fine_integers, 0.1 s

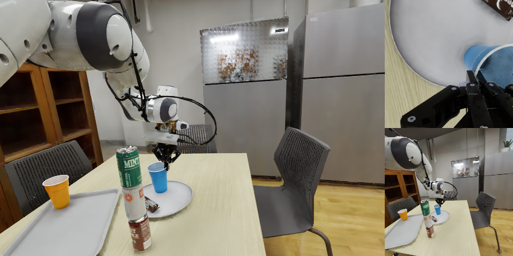R 725 41 121, 0 13 -99, -5 99 13, 5. Camera -16 -327 485, 93 30 -24, 28 -96 -8
72511,4113,12096,-837,31338,1987,516

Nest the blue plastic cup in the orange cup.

72522,4061,12404,-741,31363,1966,0
